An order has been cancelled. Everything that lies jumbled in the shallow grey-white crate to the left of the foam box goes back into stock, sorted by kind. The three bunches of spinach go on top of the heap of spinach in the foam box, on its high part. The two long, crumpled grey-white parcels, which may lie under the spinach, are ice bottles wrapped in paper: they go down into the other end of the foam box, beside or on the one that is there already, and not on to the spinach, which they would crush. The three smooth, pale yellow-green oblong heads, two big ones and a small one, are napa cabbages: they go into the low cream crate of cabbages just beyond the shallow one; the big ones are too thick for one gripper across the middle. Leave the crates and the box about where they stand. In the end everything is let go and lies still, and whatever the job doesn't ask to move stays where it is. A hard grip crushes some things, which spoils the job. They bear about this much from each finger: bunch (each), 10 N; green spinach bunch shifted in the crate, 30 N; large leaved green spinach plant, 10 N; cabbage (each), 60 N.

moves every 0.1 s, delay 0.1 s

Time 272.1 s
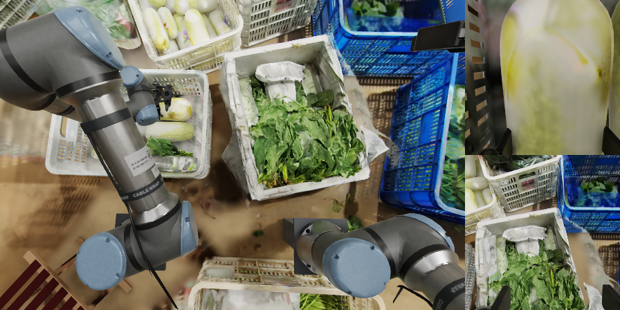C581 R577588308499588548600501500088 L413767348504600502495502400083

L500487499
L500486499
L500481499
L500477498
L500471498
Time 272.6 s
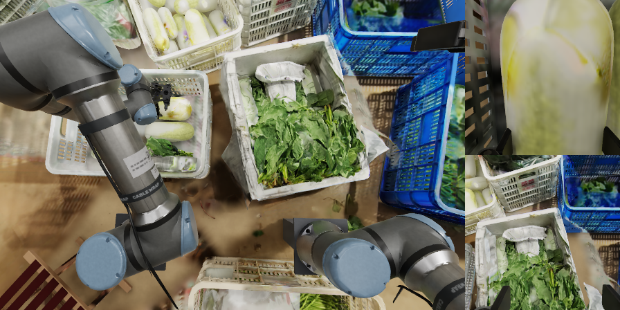C581 R577588308499588548600501500088 L413763347504600502495502400083

L500467497
L500464497
L500462496
L500471497
L500479498
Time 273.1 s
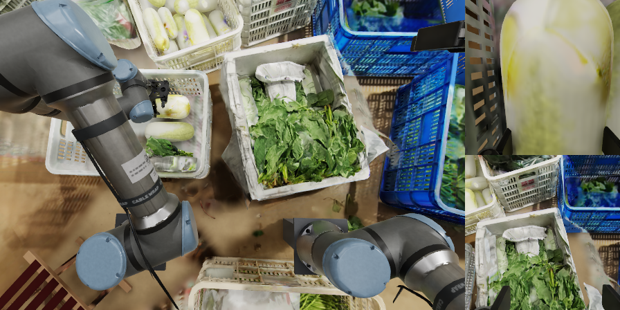C581 R577588308499588548600501500088 L413754347504600502495502400083

L499488499
L499494500
L499497500
L500498500
hold
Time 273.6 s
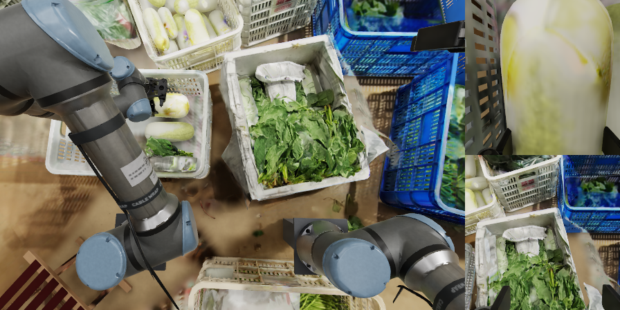C581 R577588308499588548600501500088 L413750346504600502495502400083

hold
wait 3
L500492500
L500484499
L500467498
L500452497
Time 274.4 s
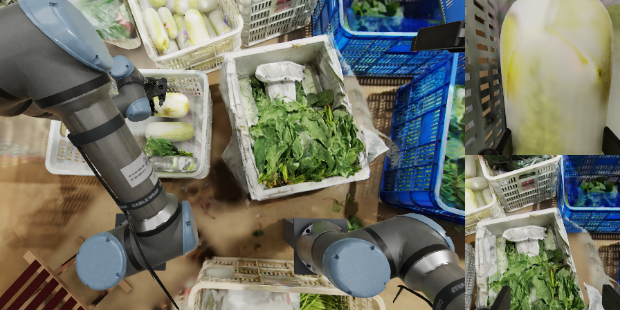C581 R577588308499588548600501500088 L413748346504600502495502400083

L500433496
L500419495
L500409496
L500403496
L503404506
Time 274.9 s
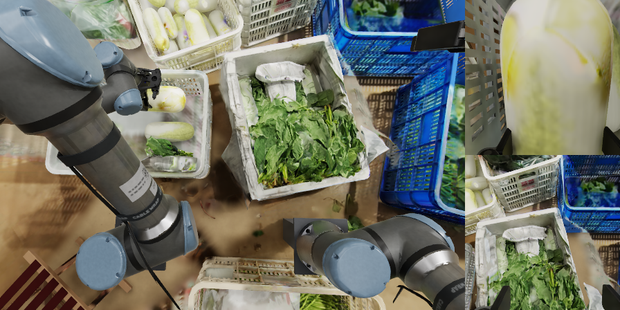C581 R577588308499588548600501500088 L413728345504600502495502400083

L506406515
L508424523502491498490
L509440529503482497490
L510457533505474495490
L510469536505469494490
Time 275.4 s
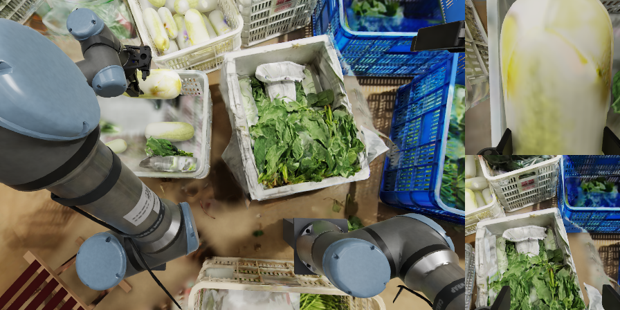C581 R577588308499588548600501500088 L415703350505600503501503400083

L511479541506466494490
L512485545506465493490
L513490549506465493490
L514495552506464493490
L515498555505464493490
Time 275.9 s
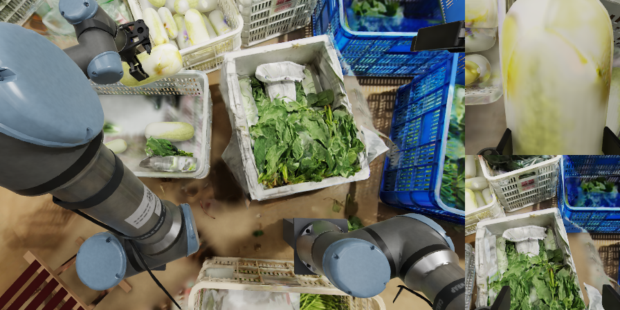C581 R577588308499588548600501500088 L418697362509599512536508407083

L515499556505464493490
L515500557505464493490
L515501557506465493490
L515501557506465493490
L515501557506465493490
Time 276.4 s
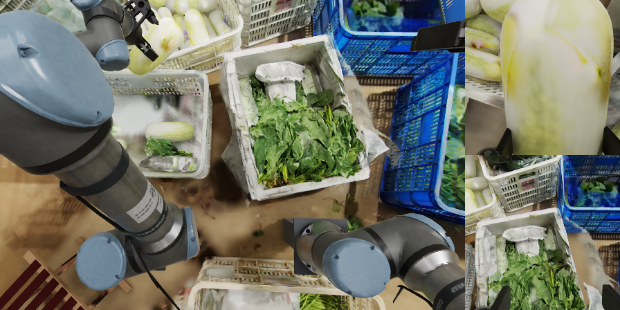C581 R577588308499588548600501500088 L422696378510597520568509427083

L515501557506464493490
L515501557506464493490
L514501557506464493490
L514501557506464493490
L514502555506464493490
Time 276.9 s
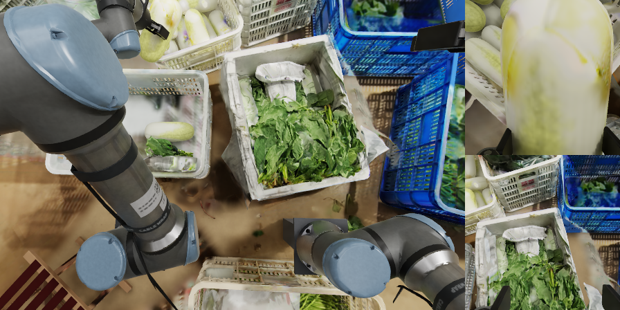C581 R577588308499588548600501500088 L427696395507595529590506457083

L514504554506464493490
L513507550506464493490
L512510547506464493490
L511515543506465493490
L510519540506465493490
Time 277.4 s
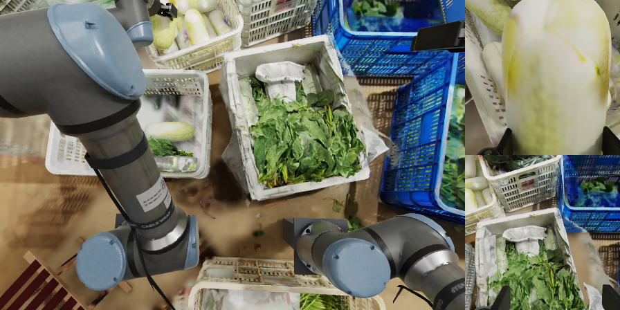C581 R577588308499588548600501500088 L430697410501593537600501494083

L510537539505473495490
L510554540503481496469
L508573532502489498469
L506586524501494499469
L504586514501497500490
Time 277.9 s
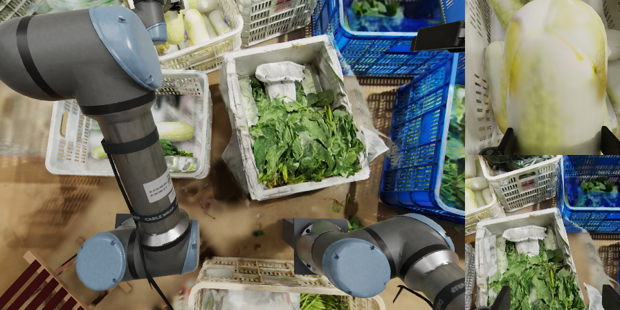C581 R577588308499588548600501500088 L433709421496592540598495520082

L503582508
L502567504
L501554502
L501543501
L501535501
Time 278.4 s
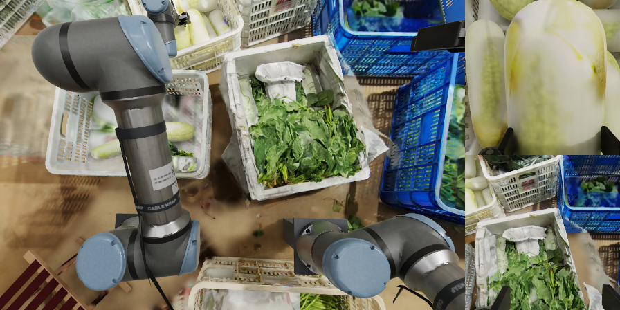C581 R577588308499588548600501500088 L434731424495591541598495522080

L501526500500500500472
L501518499499500500477
L501511499499500500482
L500500500500500500484
L500500500500500500486
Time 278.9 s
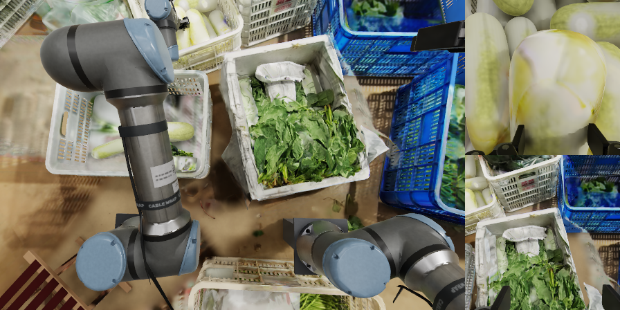C581 R577588308499588548600501500088 L433736424495591541597496522062

L501496501500500500490
L501490499500500500491
L501490498500500500492
L501486497500500500494
L501488497
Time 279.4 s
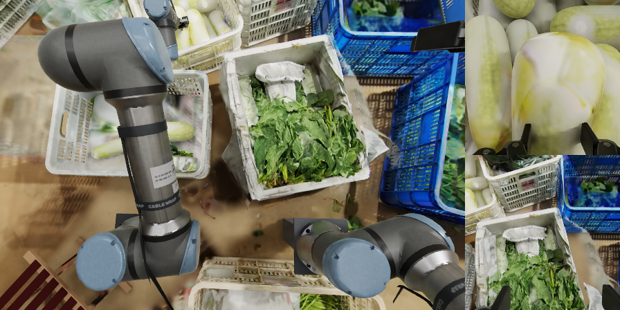C581 R577588308499588548600501500088 L433734424494591542597496522051

L501491498
L501495499
L500498499
hold
hold
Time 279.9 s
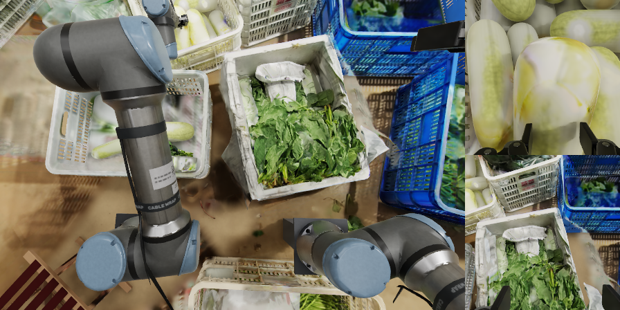C581 R577588308499588548600501500088 L433731424494591542597496522050

hold
hold
L502477487500500500538
L503453475500500500538
L504435457500500500538
L505424443500500500538
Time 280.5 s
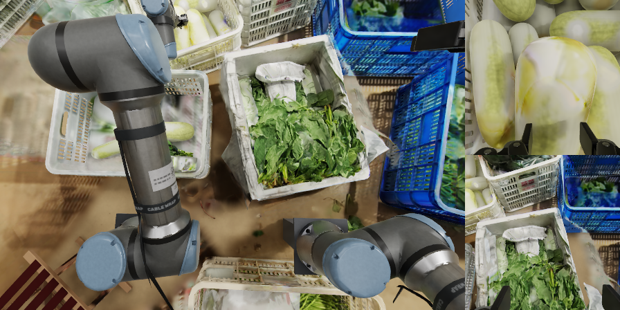C581 R577588308499588548600501500088 L434727421495591542597496522057

L504430432497490497524
L502439426495479495510
L500454418493469492500
L499466412491462491500
L499477406490458490500
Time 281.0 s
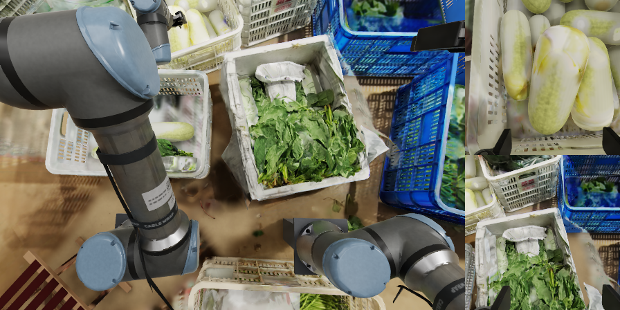C581 R577588308499588548600501500088 L434707401493592537593493535087

L499485402490457489500
L498490399490456489500
L498492398490455489500
L497494397490455489500
L497494397489455489500
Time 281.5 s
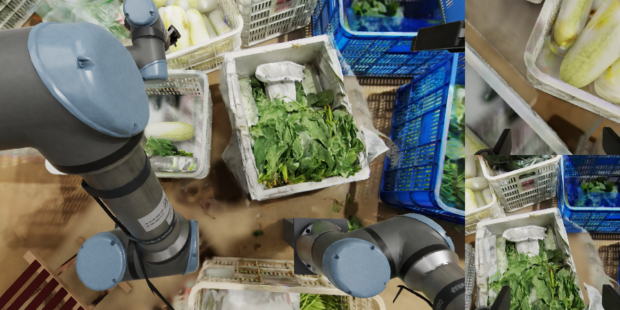C581 R577588308499588548600501500088 L434702372490597523568490573087

L497496398489455489500
L498498400489455489500
L499506407489455489500
L499513414490455489500
L499532423491462491500
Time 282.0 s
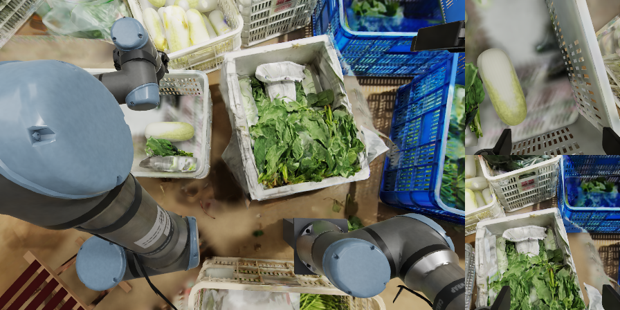C581 R577588308499588548600501500088 L433701342494600508526494596087

L499548431493469493500
L499570447495480495500
L499587461497488497500
L500599475499494498500
L500606485499497499500
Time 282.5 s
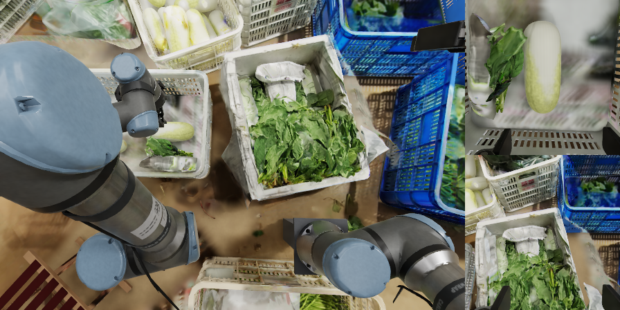C581 R577588308499588548600501500088 L433717324500600500497500600087

L500583492
L500558495
L500534498
L500517499
L500509500
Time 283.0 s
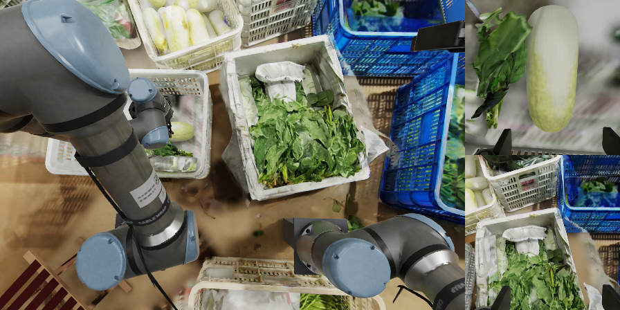C581 R577588308499588548600501500088 L433739321501600500495500600087

L499504501
hold
L499498501
L500497500
L500497500
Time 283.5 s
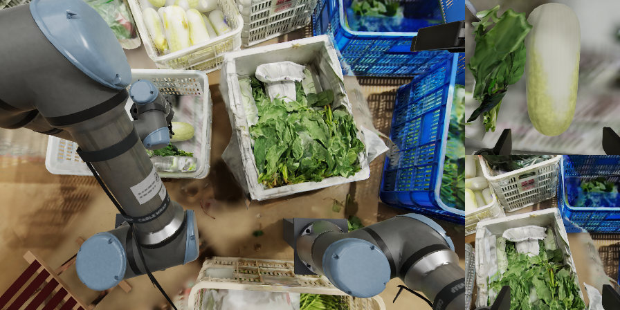C581 R577588308499588548600501500088 L433741321501600500495501600087

L500497500
L500497500
hold
hold
hold
hold
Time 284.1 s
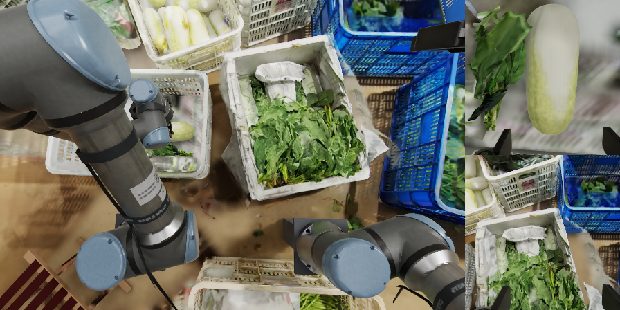C581 R577588308499588548600501500088 L433740321501600500495500600087

hold
L508521501
L515541502
L521559502
L524570503
L521568502
L517562502
L511552501
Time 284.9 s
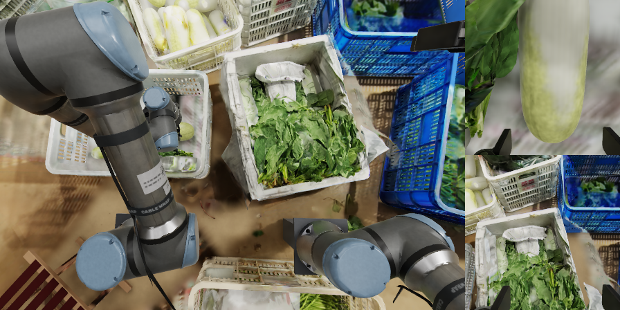C581 R577588308499588548600501500088 L438756322501600500495500600087

L507543500
L502537500
L499533500
L492526499
L485520499
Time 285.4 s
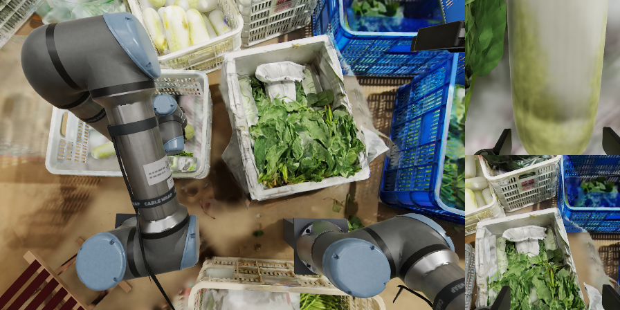C581 R577588308499588548600501500088 L440769322501600500495500600087

L478513499
L474508498
L472505498
L471503498
L478502498
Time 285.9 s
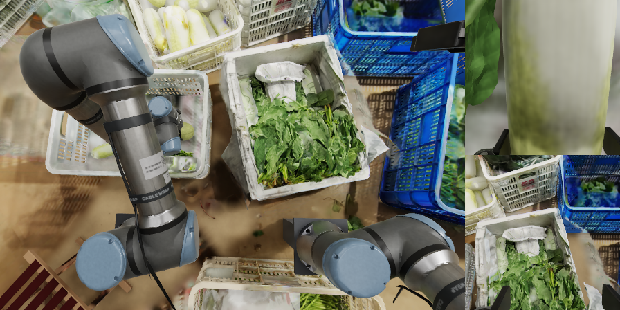C581 R577588308499588548600501500088 L434772322501600500495500600087

L485501498
L492501498
L496501498
L498501499
hold
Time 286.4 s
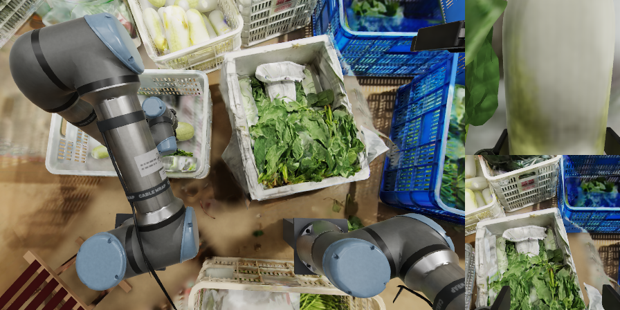C581 R577588308499588548600501500088 L429772321501600500495500600087

hold
hold
hold
hold
hold
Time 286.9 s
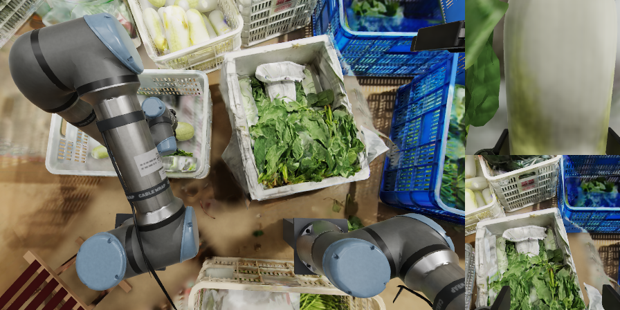C581 R577588308499588548600501500088 L429773321501600500495500600087

hold
hold
L500500500500499500472
L500500500500499500472
L501500500500500500472
hold
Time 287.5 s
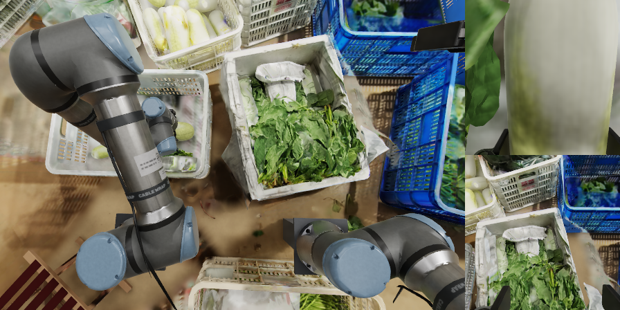C581 R577588308499588548600501500088 L429773321501600499495501600086

L501500500501500500476
L500500500501500500476
L500500500501500500476
hold
hold
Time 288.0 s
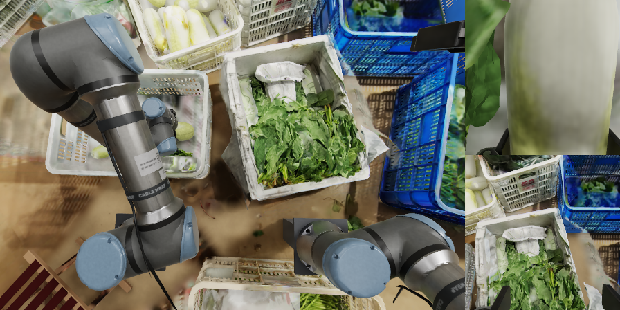C581 R577588308499588548600501500088 L429773321500600500495500600084

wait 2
L500498504
L501496507
L501495511
L501493514
L500490516
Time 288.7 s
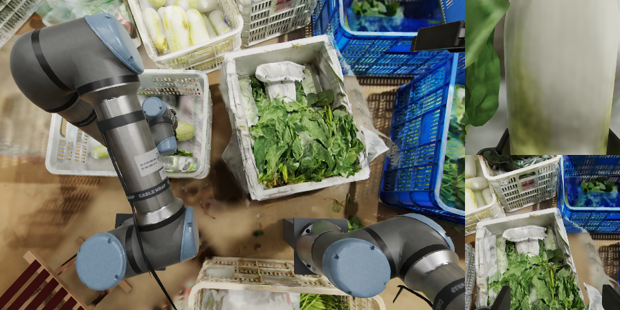C581 R577588308499588548600501500088 L429773322501600500494500600084

L500489516
L499484517
L500480518
L499471518
L500462517
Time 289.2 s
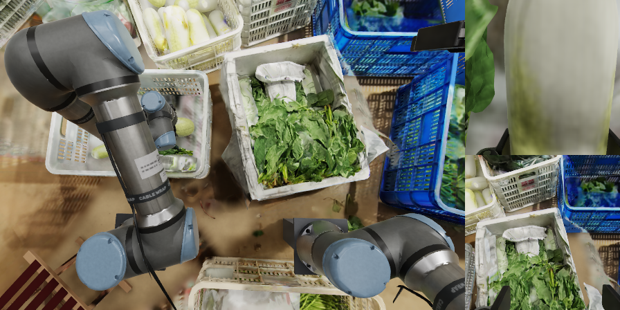C581 R577588308499588548600501500088 L429769326501600500494500600084

L500455516
L500450514
L500448512
L500446511
L500458509
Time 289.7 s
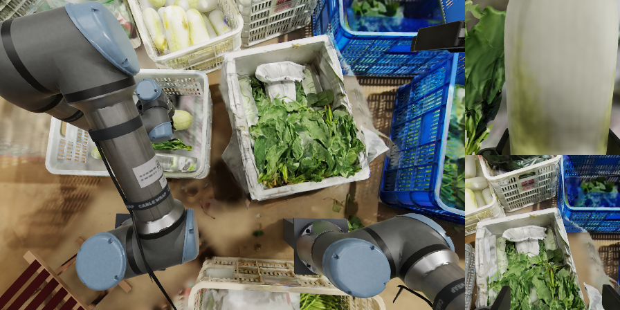C581 R577588308499588548600501500088 L429757330501600500494500600084

L500471506
L500483504
L500490502
L500495501
L500496501
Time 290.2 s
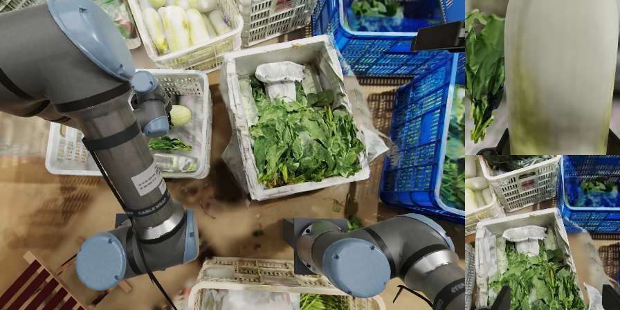C581 R577588308499588548600501500088 L429748332501600500494500600084

L500498501
hold
hold
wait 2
L500474500
L500448500
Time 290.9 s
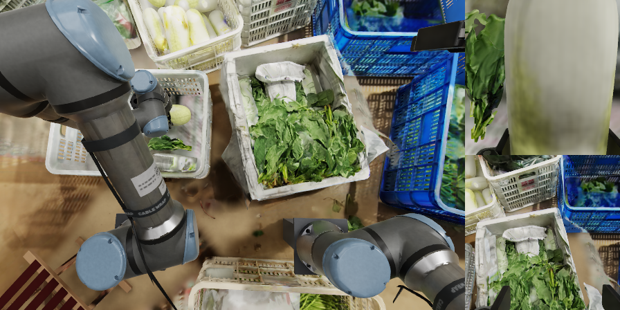C581 R577588308499588548600501500088 L429747332501600500494500600084

L500423500
L500407499
L503400503
L505396507
L511405522501505500490
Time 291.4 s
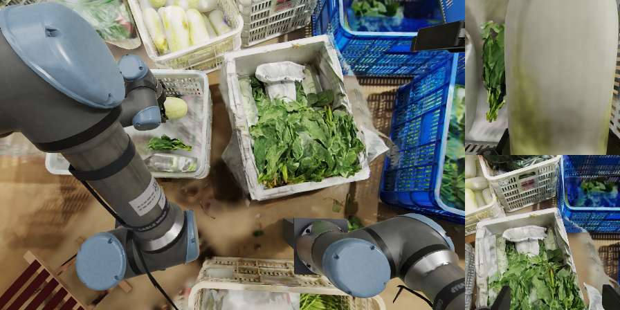C581 R577588308499588548600501500088 L429726333501600500495500600084

L517415535502510501490
L525434553505518501490
L531451567507524501490
L537468579509529501490
L541481588510531501490
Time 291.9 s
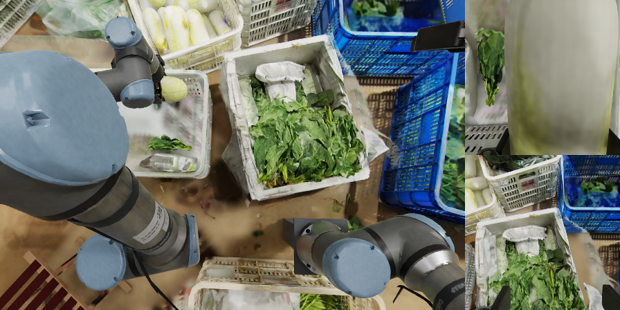C581 R577588308499588548600501500088 L435703344500600503507497600084

L544491594510532502490
L546496597510533502490
L546499599510533502490
L547500599510533502490
L547501599510533502490
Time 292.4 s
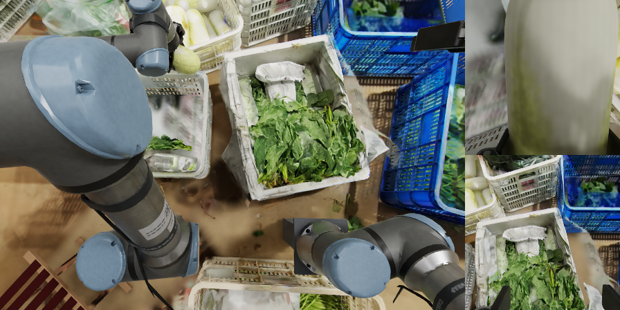C581 R577588308499588548600501500088 L448699372502599514539487591084

L547501599510533502490
L547501599510533502490
L547501599509533502490
L547502599509533501490
L547503599510533501490
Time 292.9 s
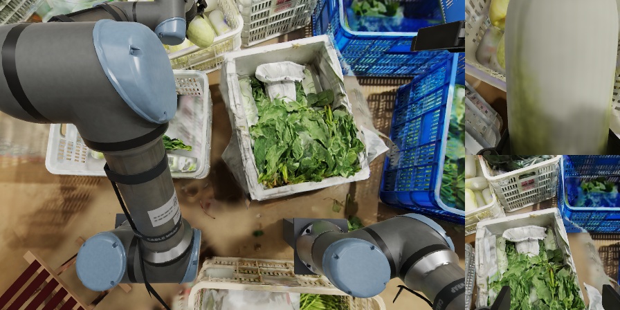C581 R577588308499588548600501500088 L462699402506597523568479570084

L544512592510534501490
L541520586510534502490
L535540573508528502490
L530558563506521501490
L522577545504513501490
